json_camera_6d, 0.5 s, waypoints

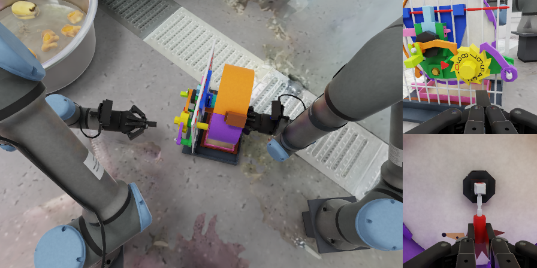R 105 -70 900, -97 -24 4, 21 -75 63, 14. L -172 -35 868, 99 8 15, -3 95 -31, 1. Camera 973, 3 -34 -94
{"right": {"position": [0.105, -0.070, 0.900], "rotation": [0.124, -0.620, -0.775, 0.208, -0.747, 0.631], "gripper": 0.014}, "left": {"position": [-0.172, -0.035, 0.868], "rotation": [0.168, -0.302, -0.938, -0.028, 0.950, -0.311], "gripper": 0.001}}

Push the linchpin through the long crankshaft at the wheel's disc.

{"right": {"position": [0.105, -0.069, 0.901], "rotation": [0.129, -0.624, -0.770, 0.200, -0.745, 0.637], "gripper": 0.000}, "left": {"position": [-0.172, -0.035, 0.868], "rotation": [0.168, -0.302, -0.938, -0.028, 0.950, -0.311], "gripper": 0.000}}
